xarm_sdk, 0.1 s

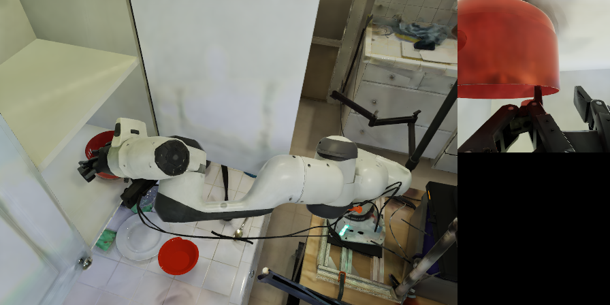R 741 403 570, 84 -19 -51, 22 98 0, 35. Camera 229 827 1214, 21 -64 -74, -95 -31 0
arm.set_servo_cartesian([741.3, 403.0, 570.4, -179.6, 59.2, 167.7])
arm.set_gripper_position(356)

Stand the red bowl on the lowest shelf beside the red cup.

arm.set_servo_cartesian([706.7, 400.0, 597.9, -177.6, 56.4, 170.2])
arm.set_gripper_position(360)
